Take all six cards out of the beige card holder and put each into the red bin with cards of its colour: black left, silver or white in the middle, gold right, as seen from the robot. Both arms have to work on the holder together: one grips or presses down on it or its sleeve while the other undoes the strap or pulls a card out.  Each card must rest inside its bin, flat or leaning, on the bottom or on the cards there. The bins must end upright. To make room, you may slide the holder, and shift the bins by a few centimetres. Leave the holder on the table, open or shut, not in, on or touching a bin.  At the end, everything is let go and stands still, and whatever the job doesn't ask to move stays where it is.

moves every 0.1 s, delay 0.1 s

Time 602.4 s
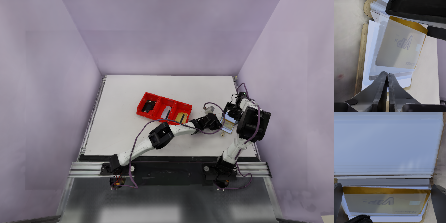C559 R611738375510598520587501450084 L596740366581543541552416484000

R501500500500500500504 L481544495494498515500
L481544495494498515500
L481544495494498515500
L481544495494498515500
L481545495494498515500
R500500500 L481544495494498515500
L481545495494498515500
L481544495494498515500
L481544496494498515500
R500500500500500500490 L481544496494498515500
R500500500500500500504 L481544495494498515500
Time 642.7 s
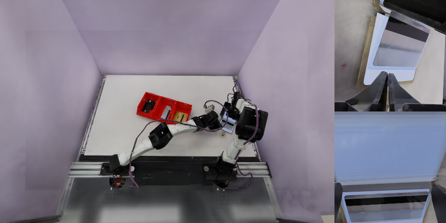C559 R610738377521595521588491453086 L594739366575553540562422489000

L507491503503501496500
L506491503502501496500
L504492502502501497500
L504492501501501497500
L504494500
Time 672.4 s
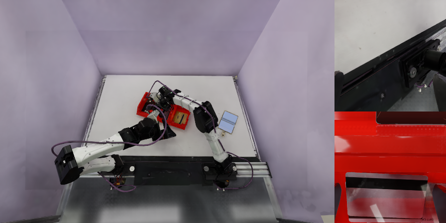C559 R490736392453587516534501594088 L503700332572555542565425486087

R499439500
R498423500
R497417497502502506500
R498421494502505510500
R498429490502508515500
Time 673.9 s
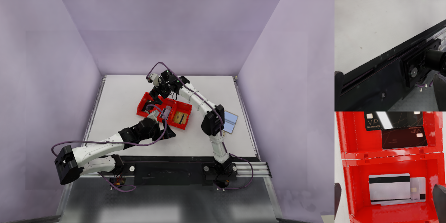C559 R484696394438573528542501591088 L503701332572555542566426486087

R500488500502500502500
R500491500
R500496500
hold
hold
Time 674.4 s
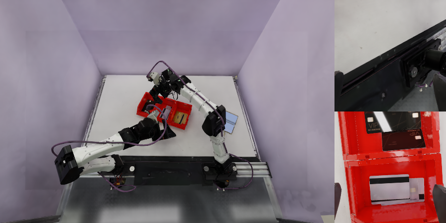C559 R484693394436571529543501590088 L503701332572555542566426486087

hold
hold
hold
hold
hold
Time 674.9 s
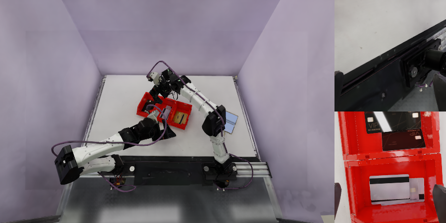C559 R484693394436571529543501590088 L503701332572555542566426486087

hold
hold
hold
hold
hold
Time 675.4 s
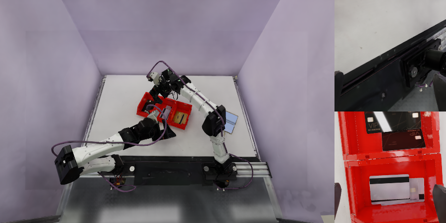C559 R484693394436571529543501590088 L503701332572555542566426486087

hold
hold
hold
hold
hold
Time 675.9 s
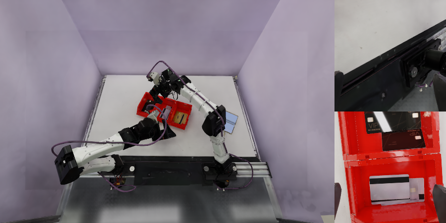C559 R484693394436571529543501590088 L503701332572555542566426486087

done
